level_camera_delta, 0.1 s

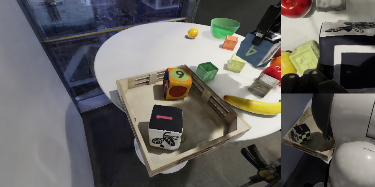R 377 187 407, 0 100 2, -85 1 -52, 74. Camera 358, 1 73 69, 100 -1 0

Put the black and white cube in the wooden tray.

R464473458498498500460
